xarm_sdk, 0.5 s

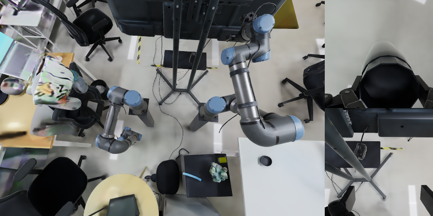R 370 -357 1271, 49 2 -87, 3 -100 -1, 87. L -292 518 212, 0 0 -100, 92 39 0, 72. Camera -348 -3 2055, 28 8 -96, 10 -99 -5
right.set_servo_cartesian([369.8, -356.9, 1271.4, -179.2, -29.4, 1.1])
right.set_gripper_position(846)
left.set_servo_cartesian([-292.2, 517.9, 212.0, -179.7, 0.0, 113.1])
left.set_gripper_position(697)

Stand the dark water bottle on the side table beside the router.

left.set_servo_cartesian([-322.9, 528.7, 230.8, -179.8, -0.6, 112.0])
left.set_gripper_position(536)
